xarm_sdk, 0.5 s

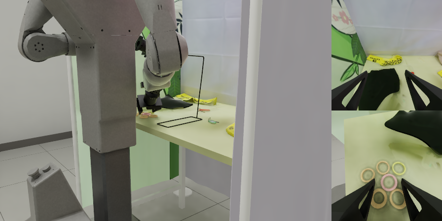R 255 117 22, 22 67 -71, 95 -31 0, 63. L 442 242 273, 92 -2 -39, 0 -100 4, 89. Camera -518 -1061 338, 59 78 -22, 80 -60 -1
right.set_servo_cartesian([254.9, 117.2, 22.2, 179.8, -44.5, 72.1])
right.set_gripper_position(591)
left.set_servo_cartesian([441.6, 241.6, 273.1, 174.2, -67.1, 5.3])
left.set_gripper_position(844)

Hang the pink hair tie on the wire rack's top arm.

right.set_servo_cartesian([257.4, 121.1, 16.4, 179.4, -44.6, 72.2])
right.set_gripper_position(604)
left.set_servo_cartesian([440.8, 243.5, 274.1, 174.2, -67.1, 5.3])
